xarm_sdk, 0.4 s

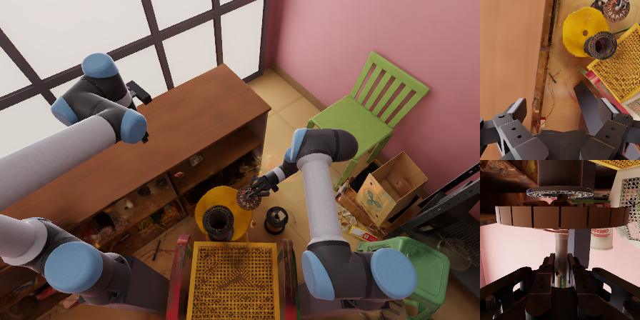R 444 -60 325, -57 82 0, -82 -57 1, 15. L 434 339 821, 1 -2 -100, -68 -73 0, 85. Camera -123 -17 1588, 51 1 -86, 2 -100 0
right.set_servo_cartesian([444.1, -60.1, 325.2, 66.5, 89.5, -168.5])
right.set_gripper_position(146)
left.set_servo_cartesian([433.8, 338.6, 821.2, 179.7, -1.0, -42.8])
left.set_gripper_position(849)

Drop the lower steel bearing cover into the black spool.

right.set_servo_cartesian([444.6, -60.0, 325.7, 75.0, 89.6, -160.0])
right.set_gripper_position(0)
left.set_servo_cartesian([484.0, 308.2, 662.5, 179.0, -1.0, -42.7])
